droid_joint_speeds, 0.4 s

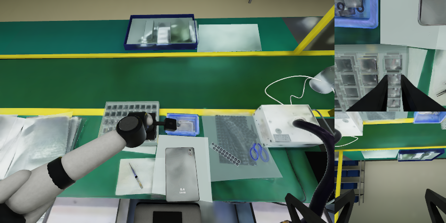R joints 52 71 127 -141 5 -67 -68, 279 -262 380, 79 -3 -61, 5 100 1, 89. L joints -52 25 -61 -89 -17 51 -72, 496 60 86, 0 -7 -100, -100 -2 0, 16. Camera 298 -26 652, 47 3 -88, 1 -100 -3

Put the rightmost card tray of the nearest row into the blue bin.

[0.00, 0.00, 0.00, 0.00, 0.00, 0.00, 0.00, 0.01, 0.01, -0.01, 0.00, 0.01, 0.00, 0.00, 0.00, 0.81]
